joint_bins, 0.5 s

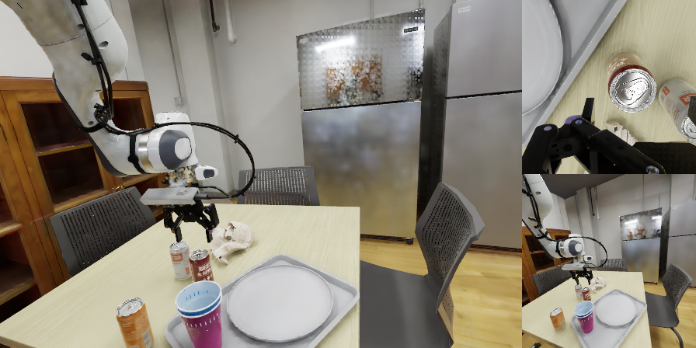R joints -1 18 7 -127 -4 145 1, 545 60 149, 0 1 -100, -11 99 1, 86. Camera -20 -358 490, 91 33 -25, 31 -94 -11

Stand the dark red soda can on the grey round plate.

130 151 125 131 124 148 131 255
